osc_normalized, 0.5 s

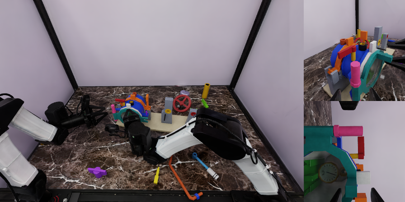R 304 99 153, 95 33 1, 0 -2 100, 37. L 329 223 146, 50 -87 -5, -87 -50 -1, 39. Camera -173 -25 634, 76 3 -65, 2 -100 -2

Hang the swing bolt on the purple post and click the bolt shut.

[-0.074, -0.018, -0.006, -0.016, 0.000, 0.009, 0.21, 0.000, 0.000, 0.000, 0.000, 0.000, 0.000, 0.18]
